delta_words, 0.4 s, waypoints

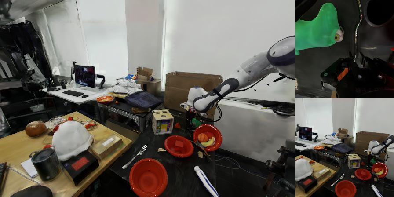R 326 541 728, -3 100 0, -15 0 -99, 26. Camera 565, 0 36 93, 100 -1 0

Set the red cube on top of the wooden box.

R left 15 up 54 near 36 cw 3 tipleft 2
